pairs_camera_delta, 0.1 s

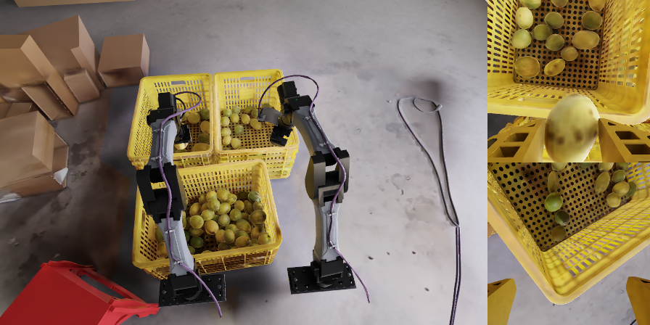R 142 -129 1039, -9 16 98, 34 -92 18, 92. L -244 -87 1022, -6 17 98, 98 -16 8, 39. Camera 1158, -1 -54 -84

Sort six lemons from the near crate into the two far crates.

R: position x=+10 y=+11 z=-10 rotation rx=-2.1 ry=+2.3 rz=+0.3 grip=+1 | L: position x=+9 y=+1 z=+1 rotation rx=-2.5 ry=+1.7 rz=-0.6 grip=-20
